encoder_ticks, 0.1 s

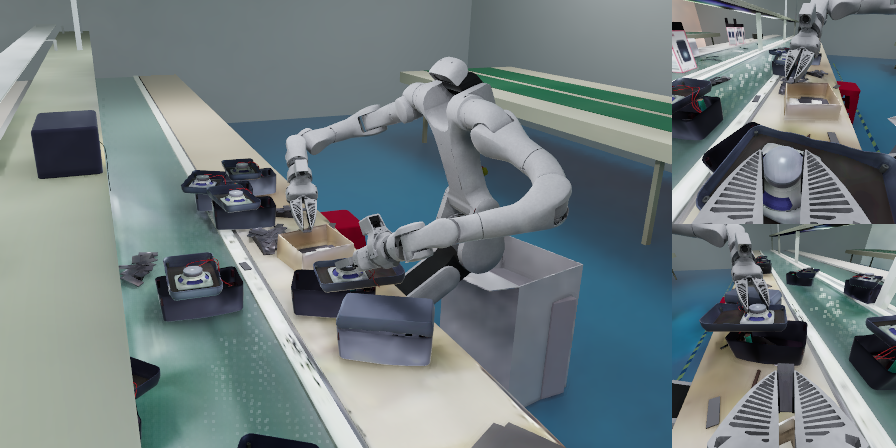R joints -86 -72 2 -113 42 -11 59, 402 -136 168, 16 83 -53, 98 -19 0, 18. L joints 96 70 -9 -111 -41 5 -61, 373 144 153, 15 -86 -49, -98 -19 3, 51. Camera 978 1680 869, -33 -88 -34, -94 35 0
1072,1224,2069,760,2523,1921,2714,18,3146,2844,1951,782,1583,2108,1358,51

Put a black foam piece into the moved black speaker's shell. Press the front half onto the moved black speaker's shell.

1155,1260,2006,705,2502,1847,2698,0,3047,2850,2034,833,1601,2064,1293,11
